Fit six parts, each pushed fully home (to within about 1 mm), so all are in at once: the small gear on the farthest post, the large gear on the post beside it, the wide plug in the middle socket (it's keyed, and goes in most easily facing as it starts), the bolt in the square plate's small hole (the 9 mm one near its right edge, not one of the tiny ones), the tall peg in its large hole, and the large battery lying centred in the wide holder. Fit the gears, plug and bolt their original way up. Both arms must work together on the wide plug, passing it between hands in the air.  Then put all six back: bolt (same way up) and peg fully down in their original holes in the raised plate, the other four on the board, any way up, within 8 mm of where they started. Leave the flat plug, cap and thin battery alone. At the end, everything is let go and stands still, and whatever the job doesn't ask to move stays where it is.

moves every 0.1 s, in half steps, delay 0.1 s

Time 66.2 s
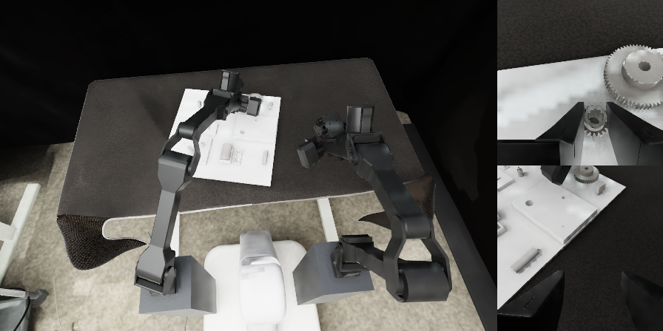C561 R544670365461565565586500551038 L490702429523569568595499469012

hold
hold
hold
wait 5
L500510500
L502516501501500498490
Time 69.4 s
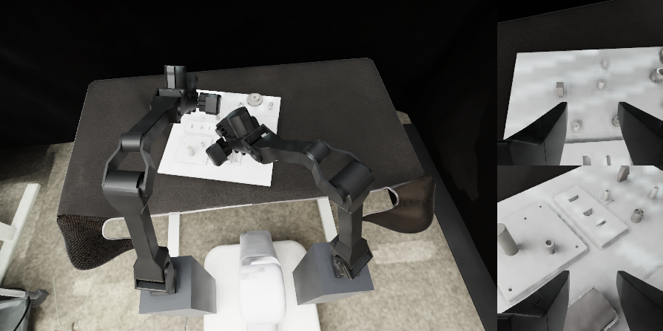C561 R473690380446562556572500569031 L453676410515567573598499481035

R409530520 L396458439502490501500
R433522516502496501500 L394462439502490501500
R470512508 L394466439502490501500
R492504503 L395470437500490500500
L396476439500492500500
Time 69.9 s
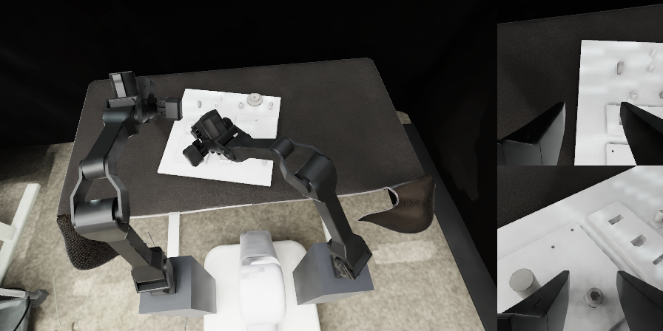C561 R456696383443562554570500572031 L423665393507565575600499492038

L398484440500492500500
L424490454
L447494467
L478500486
L494500495
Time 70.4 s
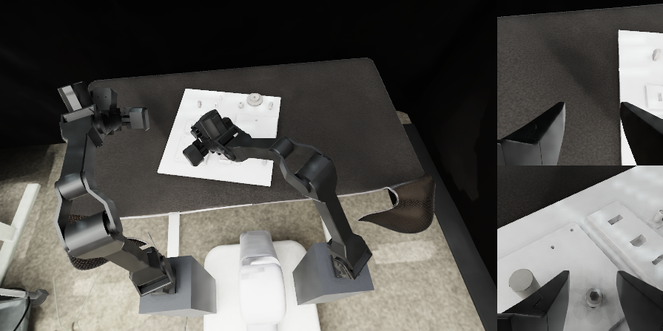C561 R456696383443562554570500572031 L406662383504565576600499495038

hold
hold
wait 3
R500518500
R502530501
R502532501
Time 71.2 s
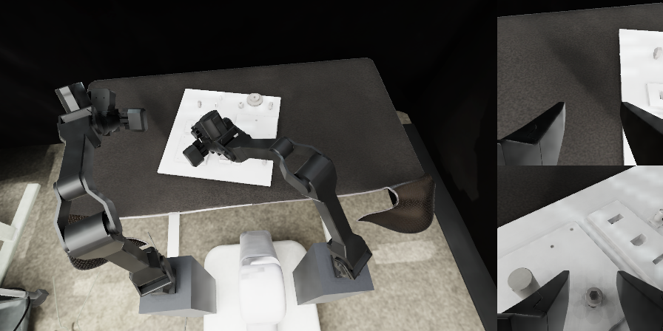C561 R456698383443562555570500572031 L406662383505565576600499495038

R500526500
R499512502500500500474
R500506500500500500474
R499500502500500500488
hold
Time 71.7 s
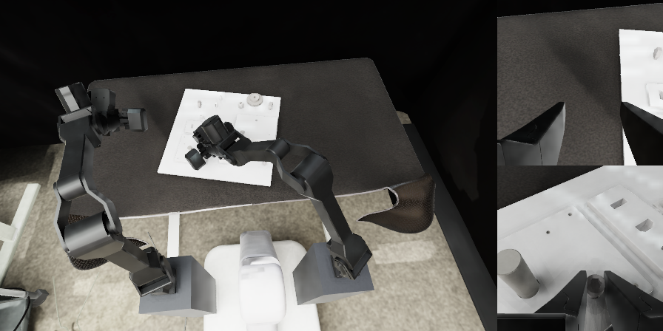C561 R456702383443562554570501572009 L406662383505565576600499495038

hold
hold
R499488502
R499476502
R499462502
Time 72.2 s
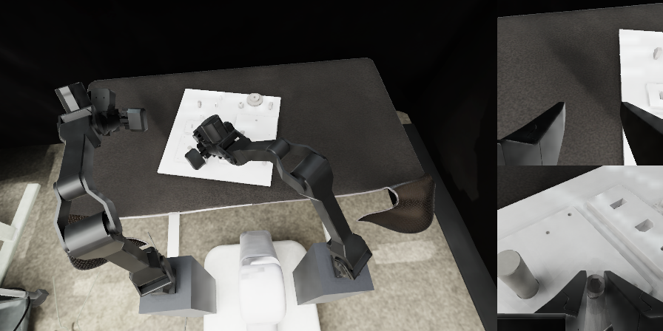C561 R456701384444562554570501572009 L406662383505565576600499495038

R498456504
R527470517498506499491
R558486533495510496491
R595498552490518493491
R614502563484526491491
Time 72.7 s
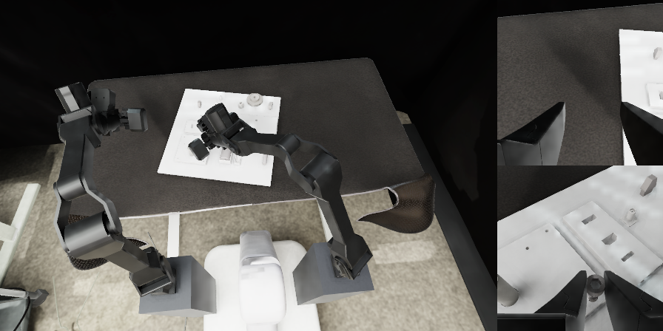C561 R464694389448564556574501568009 L406662383505565576600499495038

R620506565483530490491
R620508565483530488491
R616510564485528489491
R614512563484526491491
R589514547490518493491
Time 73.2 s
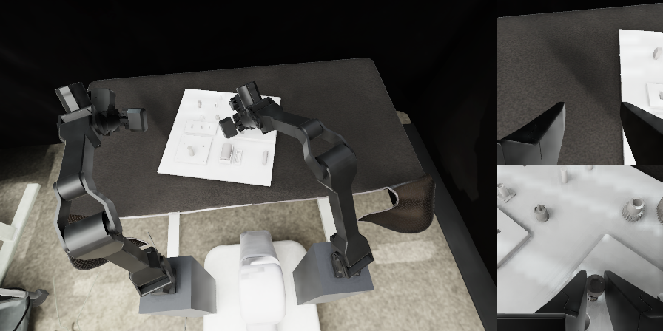C561 R496696406470577557589501546009 L406662383505565576600499495038

R560510532494512495491
R526508514
R508502506
hold
hold
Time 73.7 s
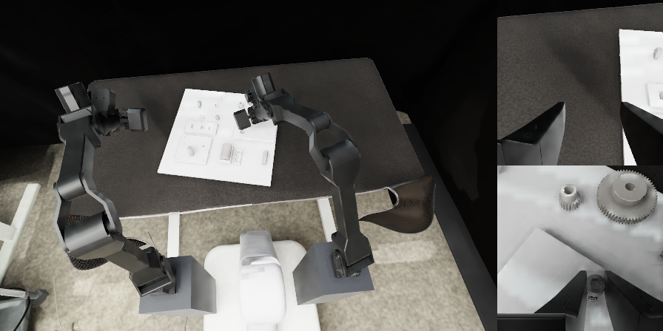C561 R503698410475579556591500541009 L406662383505565576600499495038

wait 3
R502506501502500501491
R503512499504500502491
R503514499
R500510500
R502508501
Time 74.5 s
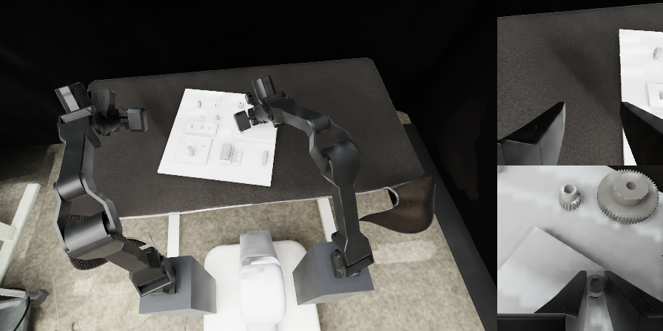C561 R503699410474578558591500541009 L406662383505565576600499495038

R501506503
R499504502505498502491
R500504500511498505491
R504506495518500508491
R504502495524502511491
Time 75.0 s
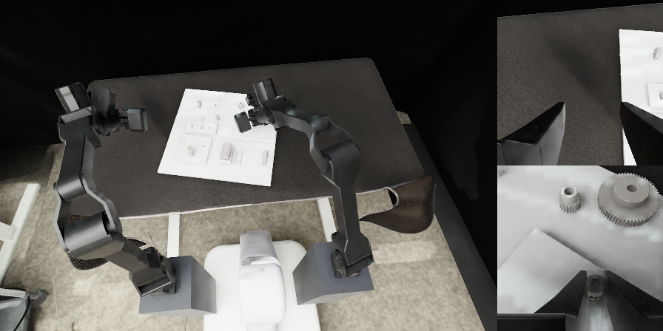C561 R503700410471572563591500541009 L406662383505565576600499495038

R503508493524500511491
R503510493522500510491
R504514495513500506491
R503516499
R500510500
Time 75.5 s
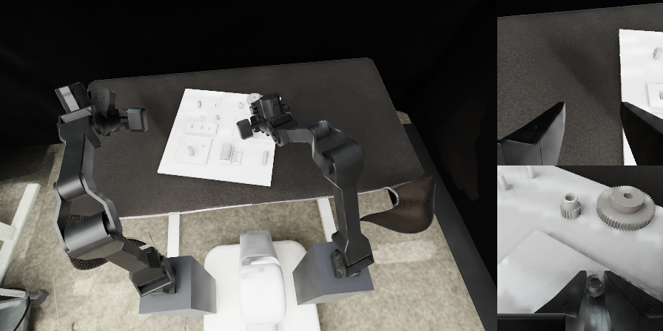C561 R504702410467560573591500541009 L406662383505565576600499495038

R500506500
R501506498
R501504498
R501506498
R501506498
R501504498
hold
R502504501
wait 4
R500500500500500500515
R500500500500500500515
R500502500500500500515
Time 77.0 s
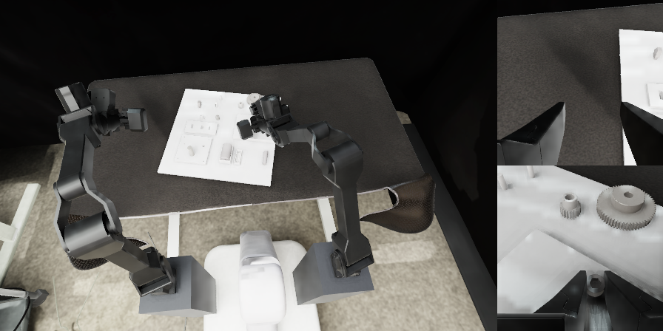C561 R504703410467560573591500541026 L406662383505565576600499495038

hold
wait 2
R500488500
R501476498
R501464498
R499452502
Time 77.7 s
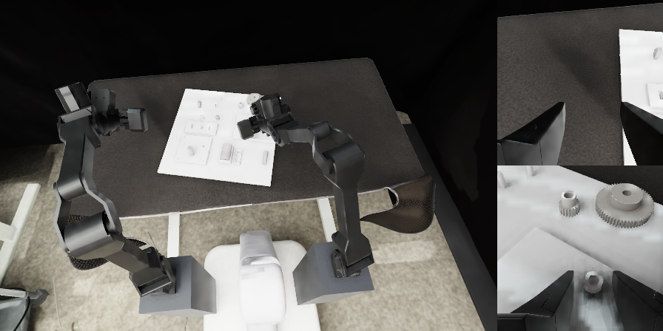C561 R504700409467561572591500541025 L406662383505565576600499495038

R472462485500496500500
R444474468496492498500
R408480447495482496500
R390480437495476496500
R384480432495472496508
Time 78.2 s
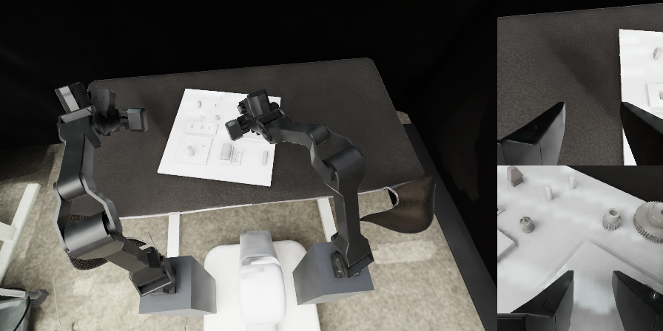C561 R488693400461564566586500551025 L406662383505565576600499495038

R386482433495470496508
R384486432494470495507
R384488432494470495500
R386490431494472495500
R391492435495476498500
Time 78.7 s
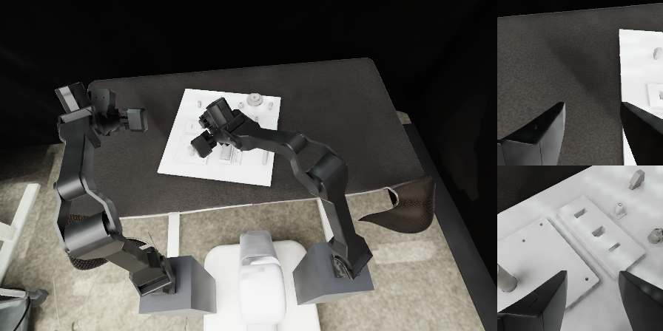C561 R459690383449569551570500571034 L406662383505565576600499495038

R417496451496484498500
R441498465498488499500
R472500485
R491498496
hold
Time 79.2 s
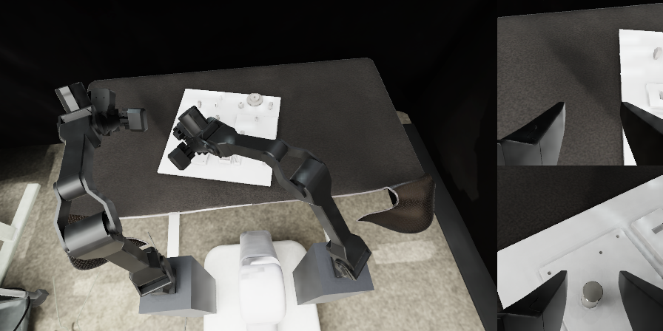C561 R447691375445571545563500577034 L406662383505565576600499495038

hold
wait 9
R498522499
R498546499
R498550499
R500542500
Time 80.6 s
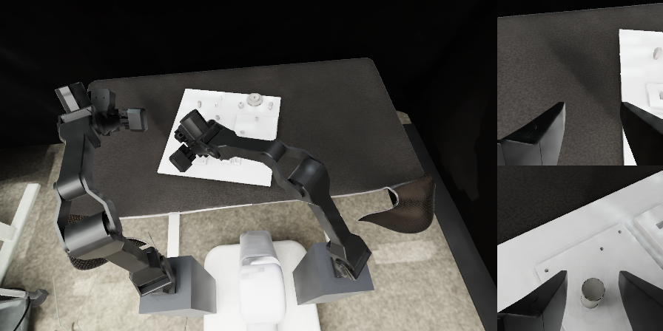C561 R447697375445571545563500577034 L406662383505565576600499495038

R500518500500500500472
R500508500498502499472
R500502500498500499486
R502502501500500500494
R500502500500500500494
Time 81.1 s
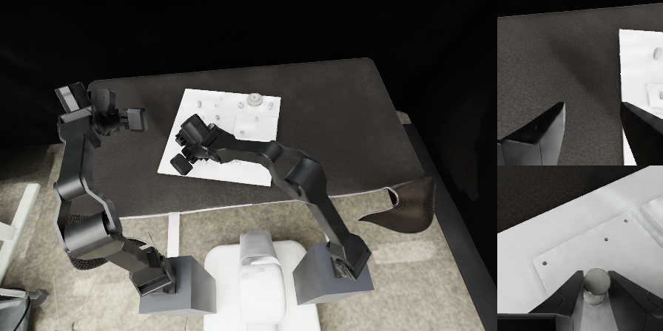C561 R447699375445571544563501577013 L406662383505565576600499495038

R500504500500500500494
R500492500
R500478500
R499466502
R498456504
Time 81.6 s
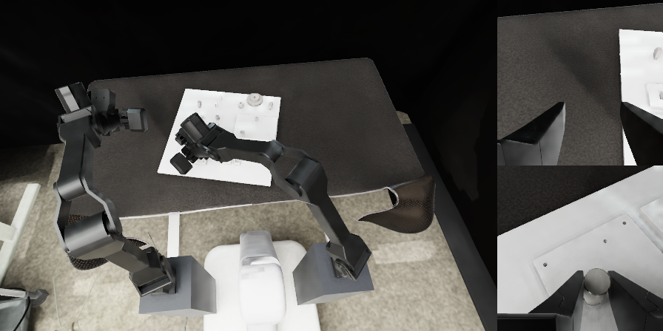C561 R446696375445571544564501577013 L406662383505565576600499495038

R526468516499504497490
R555484529497510497490
R588498544492518494490
R604506552491524491490
R614508558489526491490
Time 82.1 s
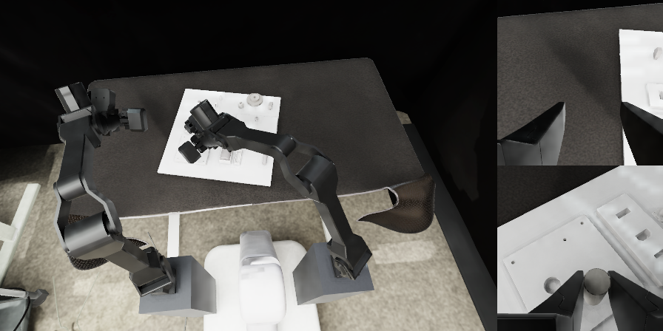C561 R461691383453575547571501570013 L406662383505565576600499495038

R615510557489528491490
R609510554491526491490
R606514552491524491490
R578514540494516495490
R556512527497510497490
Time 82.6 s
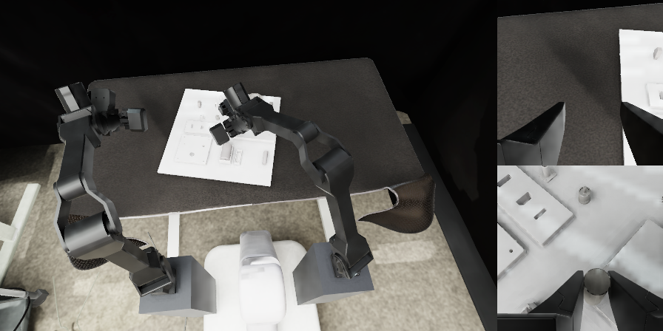C561 R488694396469582549585501553013 L406662383505565576600499495038

R523506513
R507502503
hold
hold
hold
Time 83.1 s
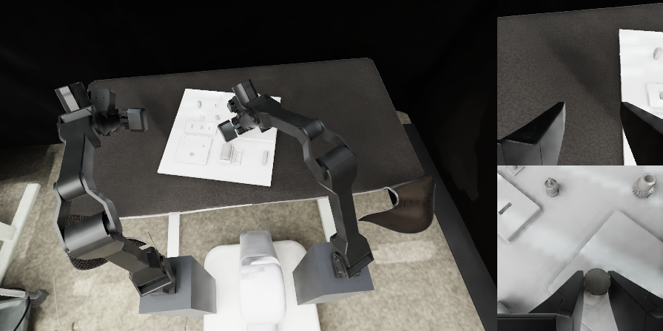C561 R490695397470582549585500552013 L406662383505565576600499495038

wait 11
R498504499498500504490
R498508499498500505490
R499510502
R499508502
R499506502502500501490
R499504502503500503490
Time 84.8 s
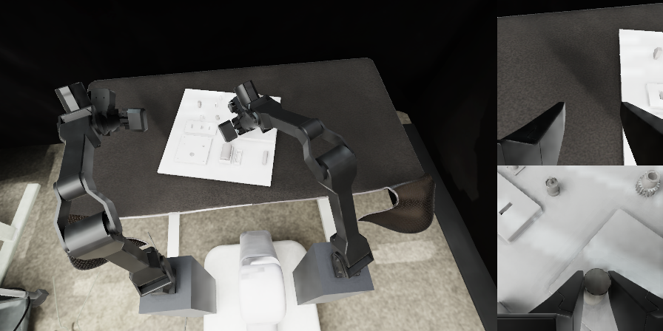C561 R490696397468581549585502552013 L406662383505565576600499495038

R500504500508500506490
R501504498514500508490
R503506497517500510490
R504508495520500514490
R504514495512500508490
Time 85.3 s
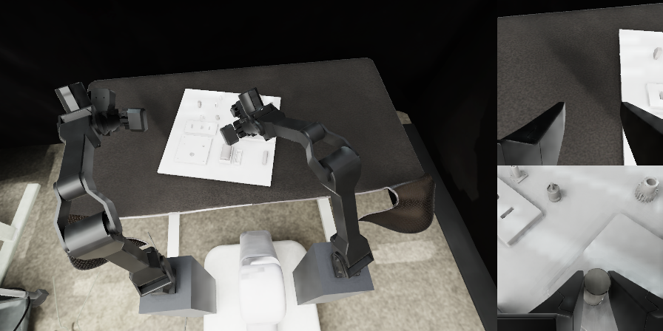C561 R490698397462572558585503553013 L406662383505565576600499495038

R501516498
R499508502
R500506500
hold
R500504500
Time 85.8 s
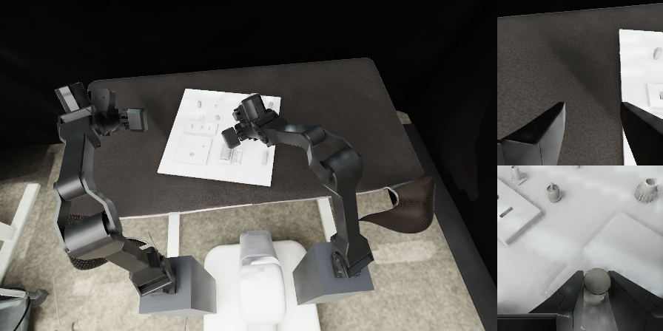C561 R490699397461570559585503553013 L406662383505565576600499495038

hold
hold
R500502500500500500515
R500502500500500500515
R500502500500500500514
hold
